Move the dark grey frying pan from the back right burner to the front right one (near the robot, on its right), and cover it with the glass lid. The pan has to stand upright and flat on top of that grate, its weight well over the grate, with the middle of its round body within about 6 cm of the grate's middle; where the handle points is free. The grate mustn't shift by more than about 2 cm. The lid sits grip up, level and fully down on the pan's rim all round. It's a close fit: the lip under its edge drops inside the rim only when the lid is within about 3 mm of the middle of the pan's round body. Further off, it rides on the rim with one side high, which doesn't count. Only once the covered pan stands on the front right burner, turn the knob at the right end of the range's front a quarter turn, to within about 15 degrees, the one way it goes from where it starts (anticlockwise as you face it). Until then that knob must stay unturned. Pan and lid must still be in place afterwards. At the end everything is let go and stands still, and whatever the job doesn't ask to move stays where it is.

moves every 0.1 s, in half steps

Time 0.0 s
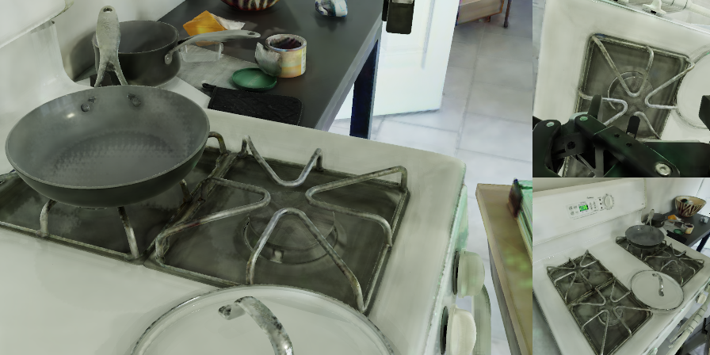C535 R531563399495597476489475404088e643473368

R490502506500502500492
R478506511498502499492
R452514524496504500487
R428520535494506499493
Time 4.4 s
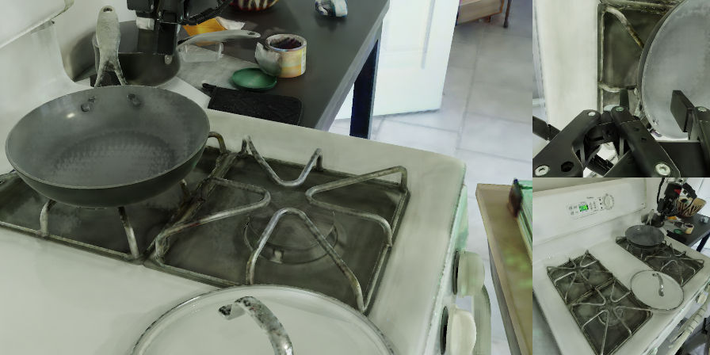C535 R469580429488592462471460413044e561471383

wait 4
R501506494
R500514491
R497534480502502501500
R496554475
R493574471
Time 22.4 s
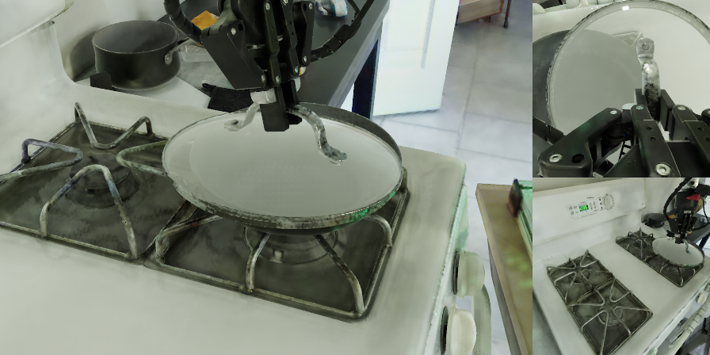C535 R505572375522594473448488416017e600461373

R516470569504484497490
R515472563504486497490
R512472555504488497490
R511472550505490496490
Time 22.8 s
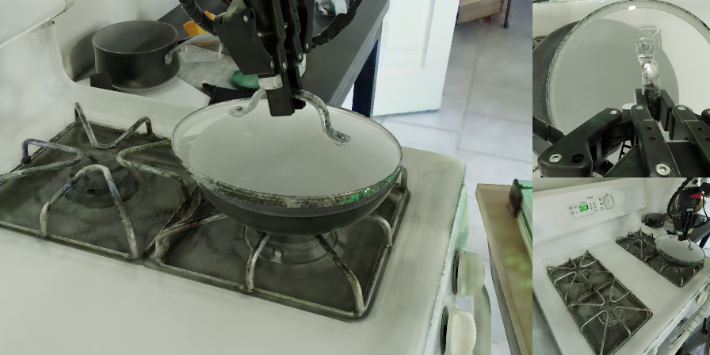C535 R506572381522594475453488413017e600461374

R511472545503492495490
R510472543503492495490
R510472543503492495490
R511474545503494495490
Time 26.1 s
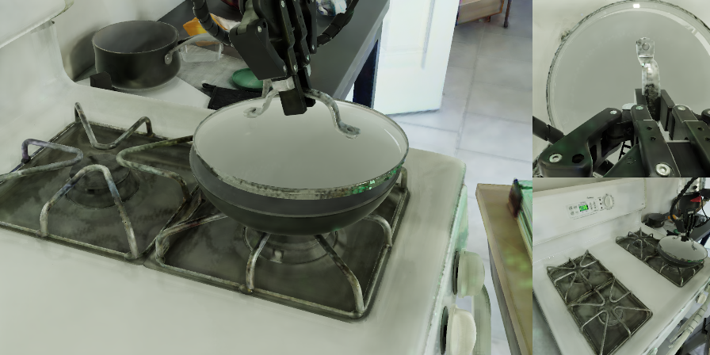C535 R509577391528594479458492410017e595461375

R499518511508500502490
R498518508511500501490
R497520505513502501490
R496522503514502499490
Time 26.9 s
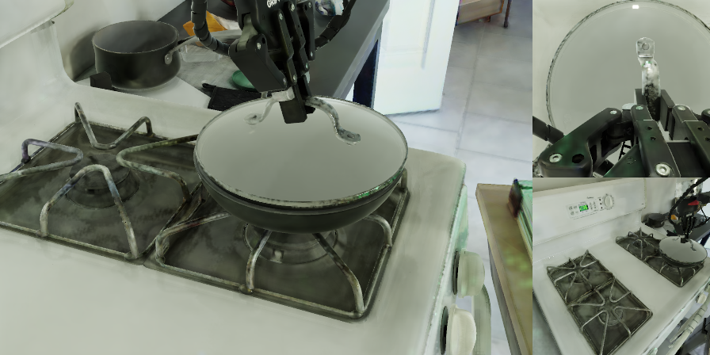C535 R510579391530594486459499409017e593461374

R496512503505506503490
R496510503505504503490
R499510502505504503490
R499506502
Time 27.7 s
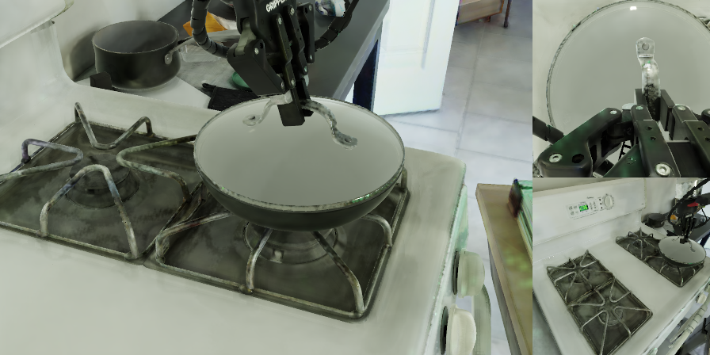C535 R509580392529595487457501410017e594461374

hold
hold
hold
hold
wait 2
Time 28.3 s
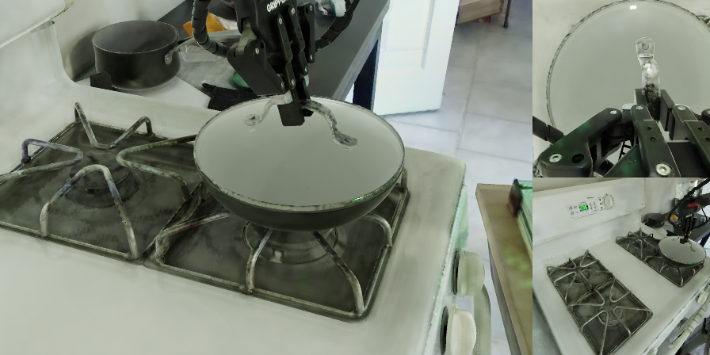C535 R509580392528595488457501410017e594461374

R501504498498500499526
R501504498498500499526
R499504497498500499525
R499500497498500499517
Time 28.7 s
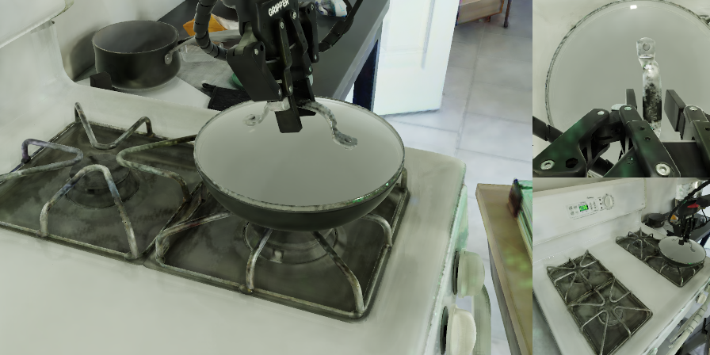C535 R509581392528595488457501410037e594461374

R497490496498500499509
R497482498
R496464495
R496446495
R506430497496500500500
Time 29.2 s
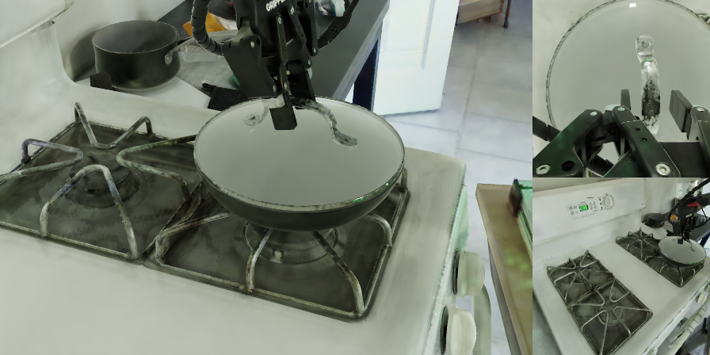C535 R509579392527595488457501410042e595461374

R520420497492502502500
R546432503484504507500
R570446510477506512500
R593470514469508519500
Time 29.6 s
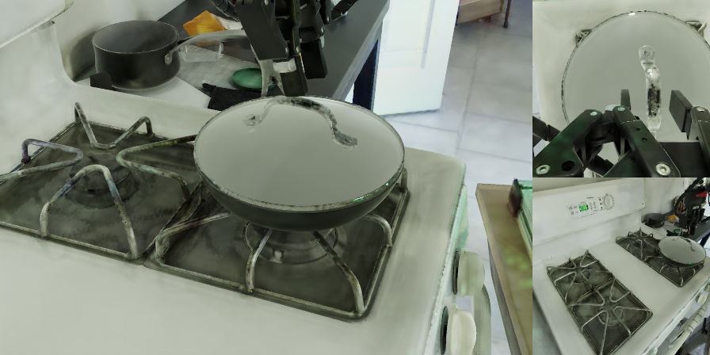C535 R513572394524596484455496411042e604461374

R607488510462508522500
R598496502464506523500
R593500497464506528500
R588502495464506530500
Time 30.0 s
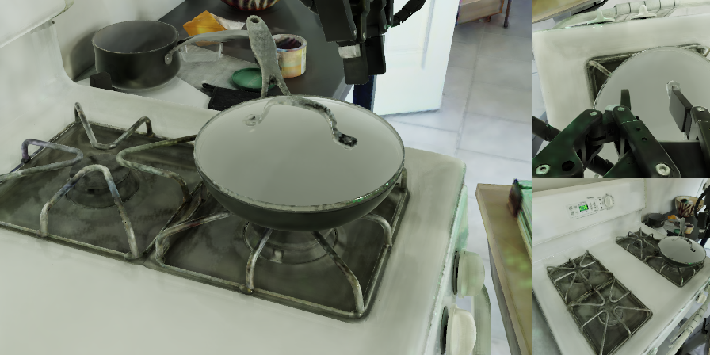C535 R527573398515594469451480415042e619463374

R578504496467506530500
R577506498466506531500
R577506498465508533500
R571504496466506531500
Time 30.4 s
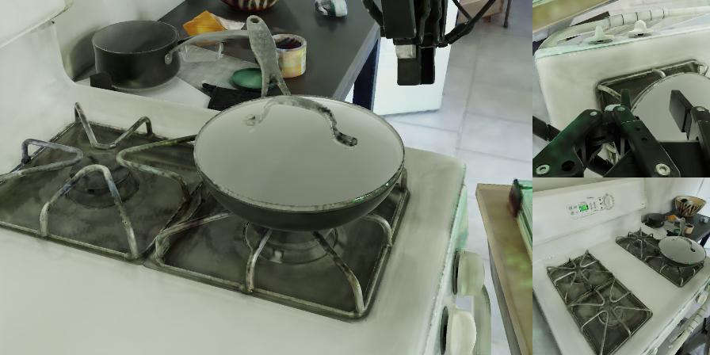C535 R540577401503590456450463422042e631467372

R569512495466508531500
R570520494463506532500
R564518492468504528500
R560530490468504528500
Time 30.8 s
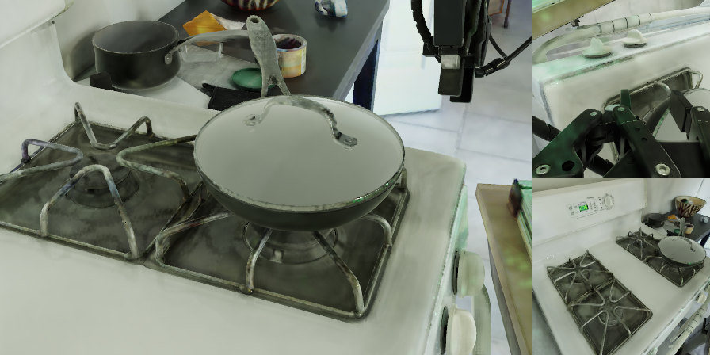C535 R550582403489582444452446431042e637470370

R558540491468504528500
R554544494469504526500
R551558494469504526500
R545568498470504524500
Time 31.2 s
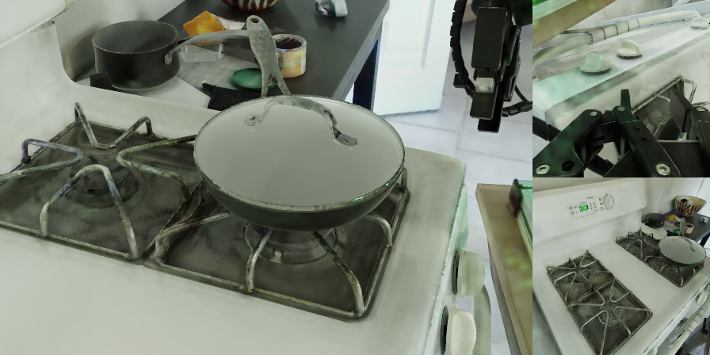C535 R559589401477571433457431442042e637470373

R535570499474504522500
R520554502482502515500
R513548505487502511500
R508540509490500510500
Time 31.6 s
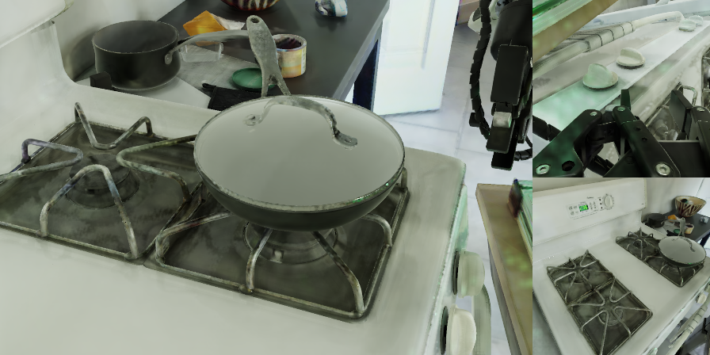C535 R563598399469561427461422451042e628467383

R507538513490500510500
R507534516492500509500e366480558
R508530518496500507500
R508522518
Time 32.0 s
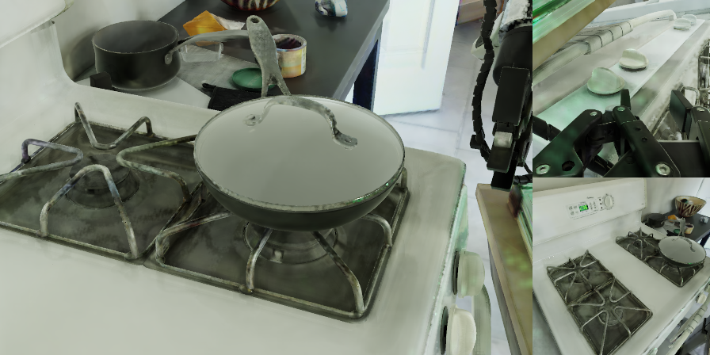C535 R563603398466556424463418456042e617465391

R505516516499500506500
R498510515498500508500
R493510512497502510500
R490508510498502512500
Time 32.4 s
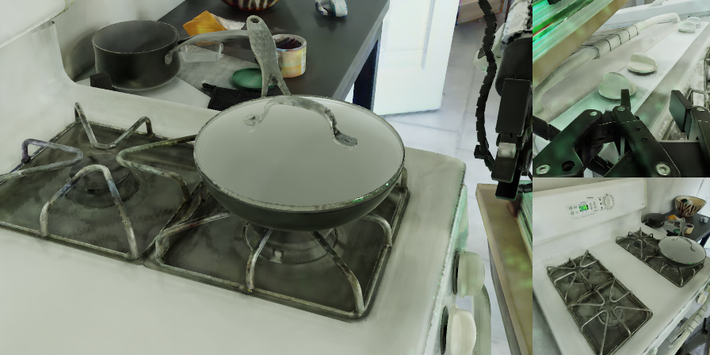C535 R565607399467556424462418456042e613466395

R489502508498502512500
R486496508499502511500
R488494509497500510500
R491494508498500508500
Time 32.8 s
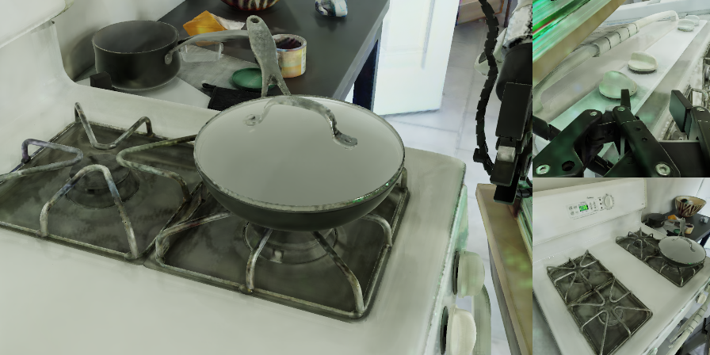C535 R565608398465554423464417457042e616467397

R491494508499500506500
R490492510
R492494509
R494494506
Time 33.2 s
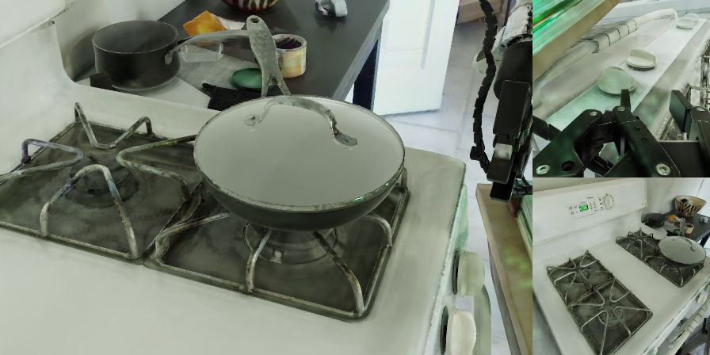C535 R564608400464554424465417457042e617468398

R496496503
R498496499
R501496498
R502496497
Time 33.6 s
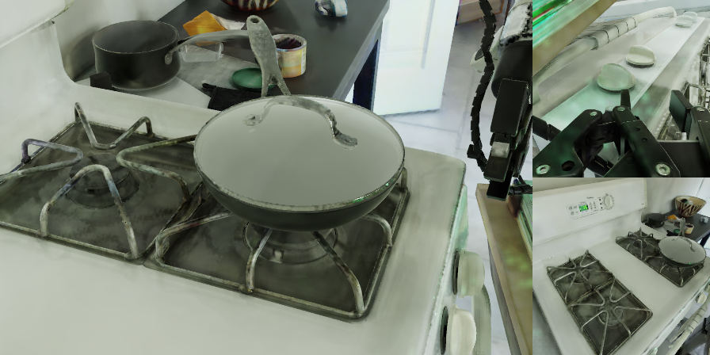C535 R564607400464553424466416457042e618468399

R504496497
R504496497
R504498497
hold
hold
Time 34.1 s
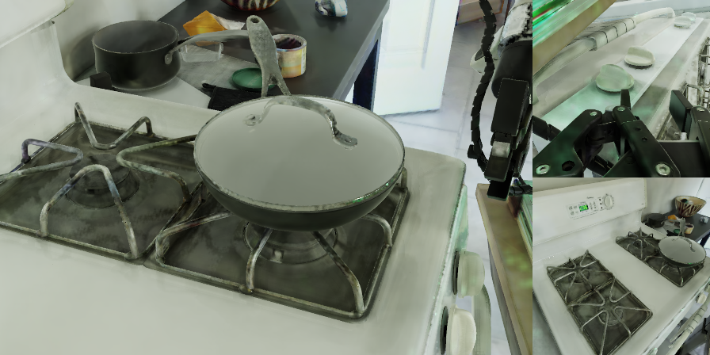C535 R564607399464553423466416458042e618468399

hold
R500504496
R497510489
R489524471
R480536454
R470548439
R463554431
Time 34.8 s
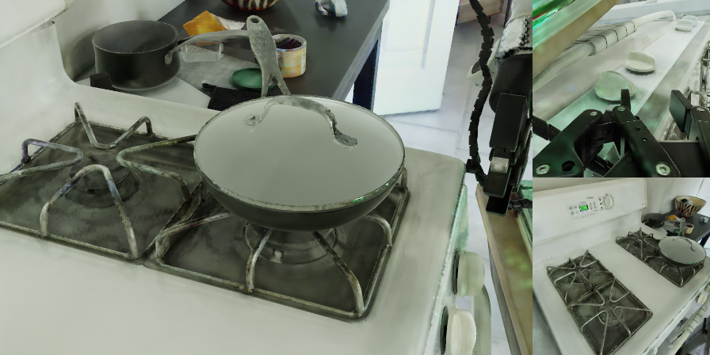C535 R562610394465553423467416458042e619469401

R469542446
R470532451
R472526457
R476520457
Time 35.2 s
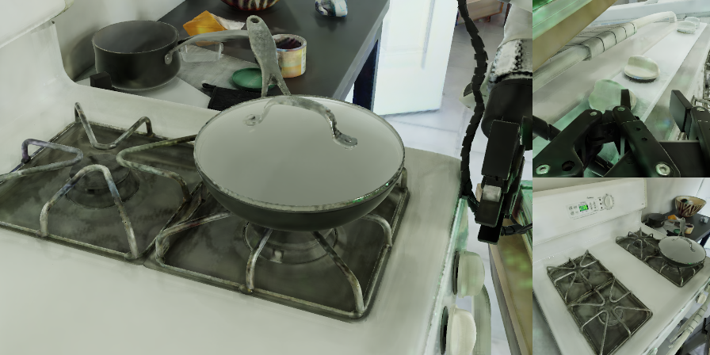C535 R559614388465552422468415458042e621472404

R476516457
R480512466
R478510469
R476510473504504497500
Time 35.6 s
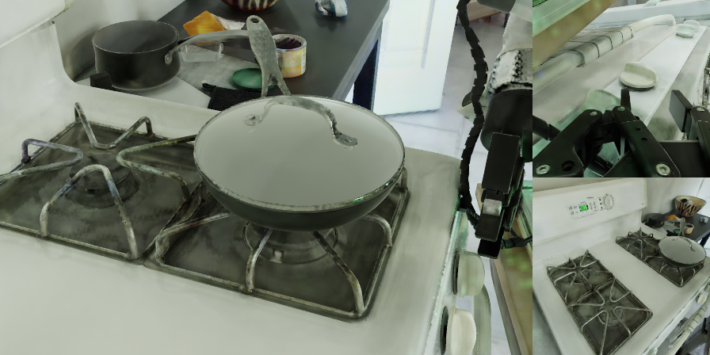C535 R558615383466552422469415458042e622472405

R476510473504506497500
R478508478502506497500
R478510478502508497500
R478512478502508497500
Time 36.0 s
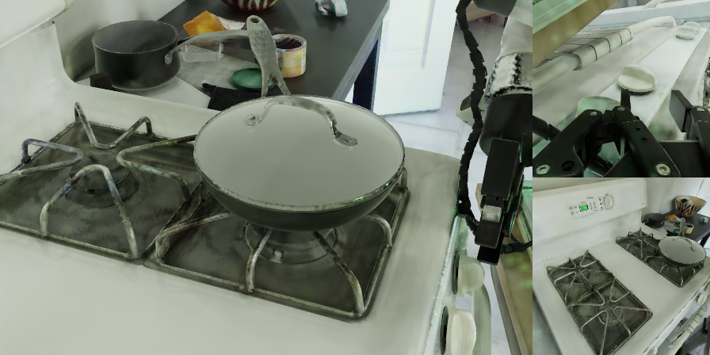C535 R558615381466552422468415458042e622472405

R477512476504508497500
R477512476503506499500e494504510
R478512478503506499500e493504512
R482512483503506499500
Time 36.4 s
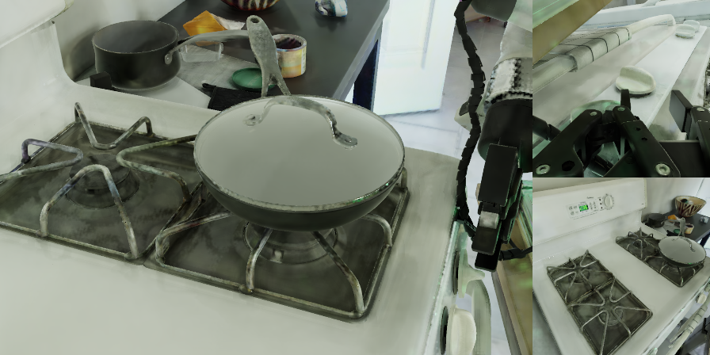C535 R556615379466552422468415458042e622473406

R485512487503504499500
R487512490503506499500
R489510491503506499500
R489510491503506499500
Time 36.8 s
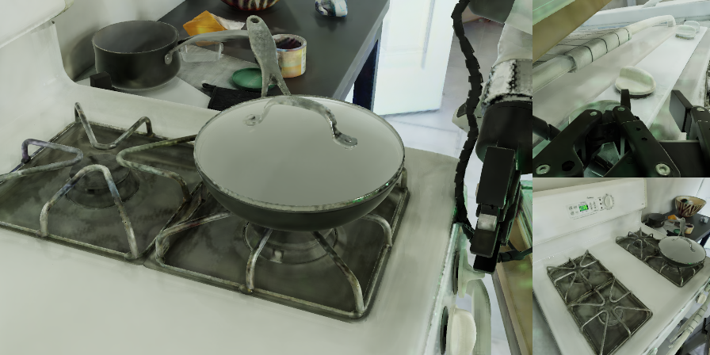C535 R556616379466552422467415458042e621473406

R489510491503506499500
R491508492
R494506494
R497504498
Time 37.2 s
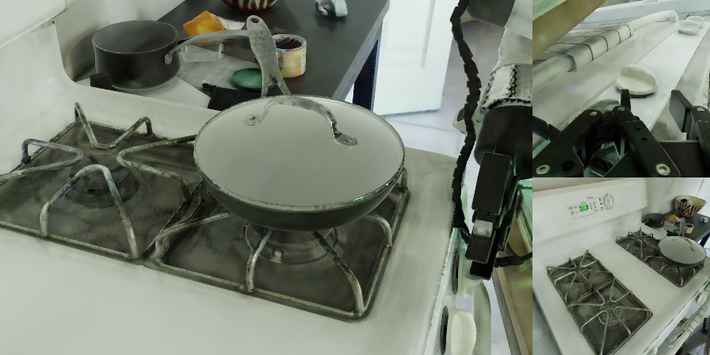C535 R555617377465553423466416458042e621473407

hold
hold
R501494503
R505488503
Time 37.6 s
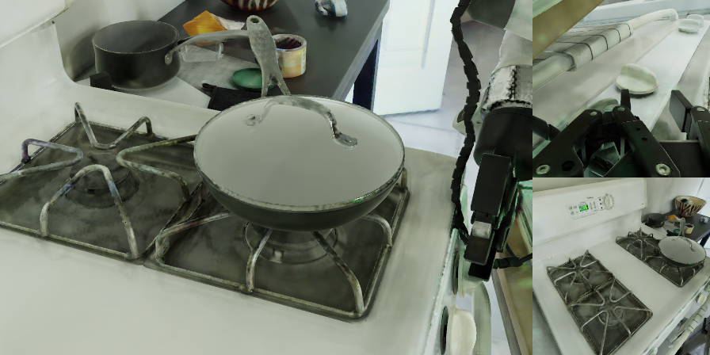C535 R554617377464553423466416458042e621473407

R514478515
R525468525
R540462548
R550460567
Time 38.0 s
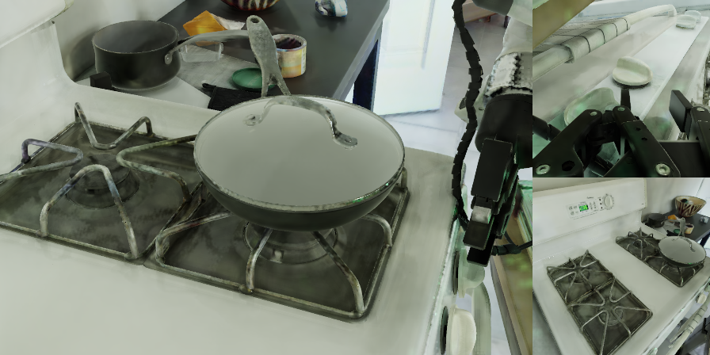C535 R555614381462553424467416458042e621471403

R549464571
R547470568500494496500
R544474557498492495500
R541478546498492495500
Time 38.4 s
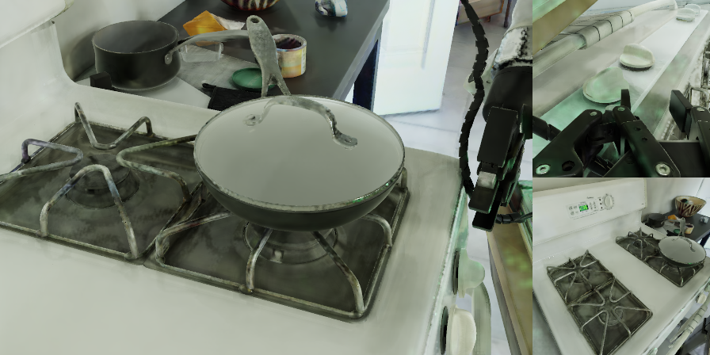C535 R558611391460554425467416457042e619469399

R537480539496492495500
R537482532496492495500
R535482527496494495500e490496497
R531484522496492495500
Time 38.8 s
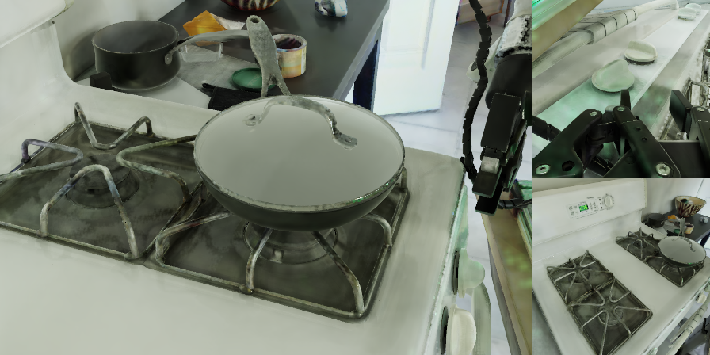C535 R560609396460554426467416457042e619469399

R530484519496492495500
R530484519494492494500
R529484518494492494500
R526484515494492494500
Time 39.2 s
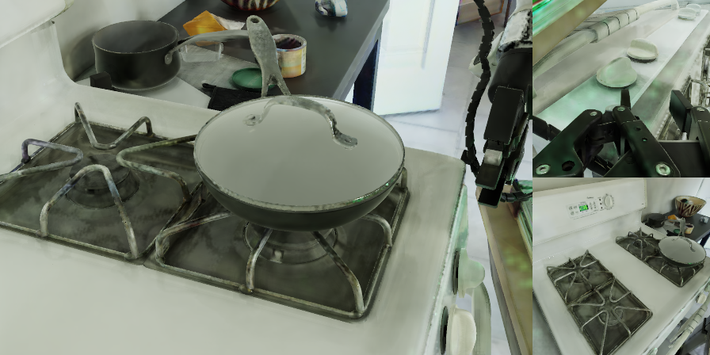C535 R561609399460554426467416457042e619469399

R523486508494492494500
R520486505494492494500
R520488502494494494500
R518488501494494494500
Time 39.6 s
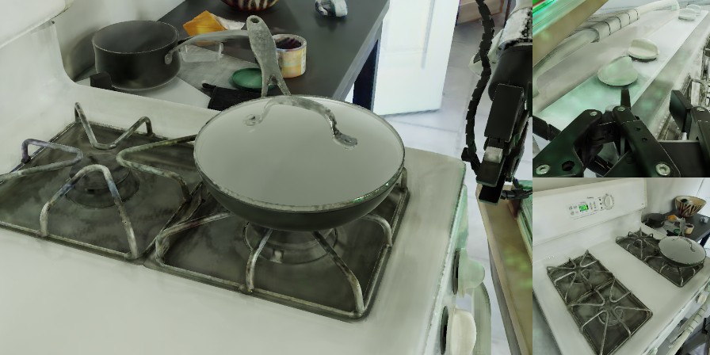C535 R562609400461554425467416457042e619469399

R519488499494494494500
R515490502494496494500
R511492501496498495500
R506496501e490496497
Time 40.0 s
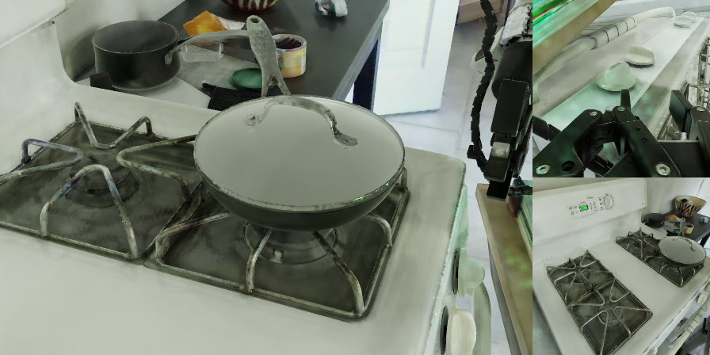C535 R564607400463553423467416458042e619469399

hold
hold
hold
hold
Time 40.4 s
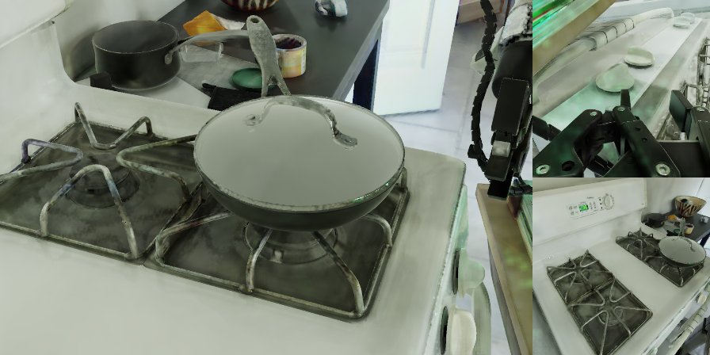C535 R564607400464552423467416458042e619469399

hold
hold
hold
hold
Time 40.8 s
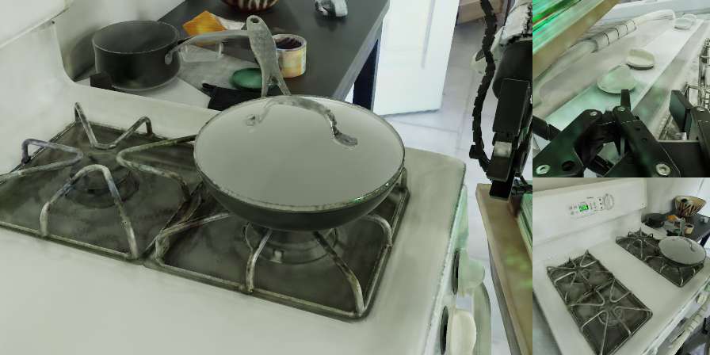C535 R564607400465553423466416458042e618468399

hold
R497498498
R496498500
hold
hold
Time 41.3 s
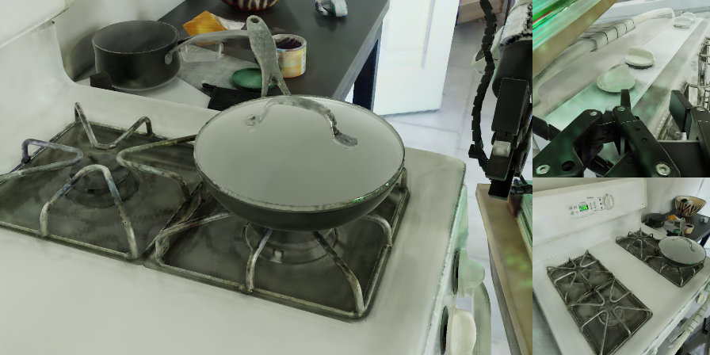C535 R564607400464553423466416458042e618468399

hold
hold
hold
hold
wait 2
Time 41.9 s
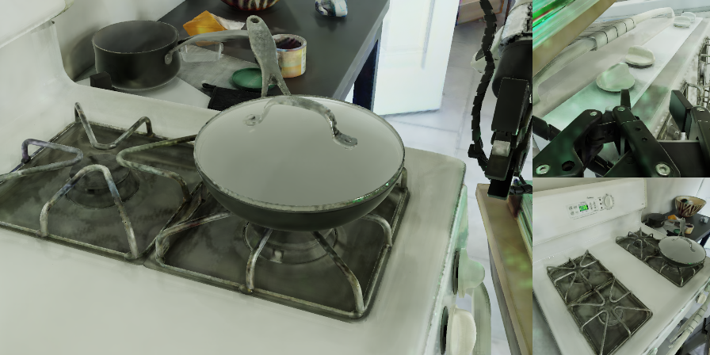C535 R564607400464553423466416458042e618468399

hold
hold
hold
hold
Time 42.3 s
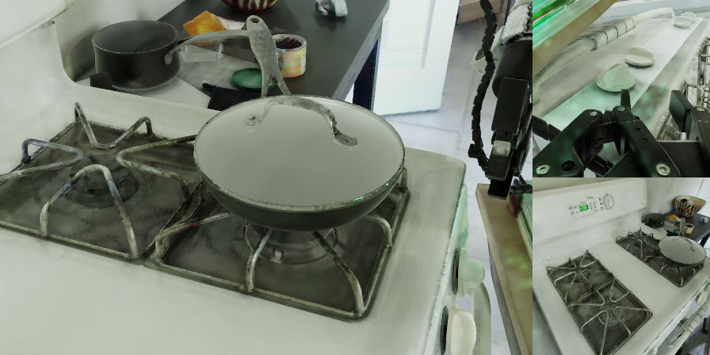C535 R564607400464553423466416458042e618468399

hold
hold
hold
hold
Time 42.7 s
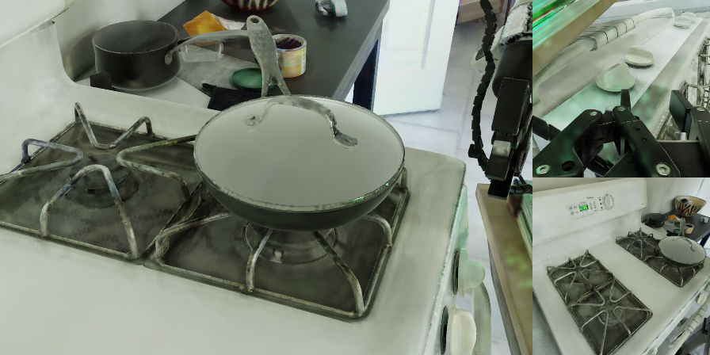C535 R564607400464553423466416458042e618468399

done
